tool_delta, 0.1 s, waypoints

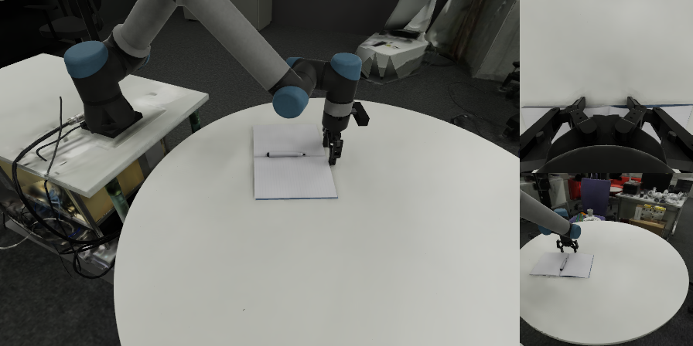R 217 585 720, 0 100 -1, 3 -1 -100, 84. Camera 594, 0 68 73, 100 0 0

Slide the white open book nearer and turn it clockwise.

R426508495499500513501
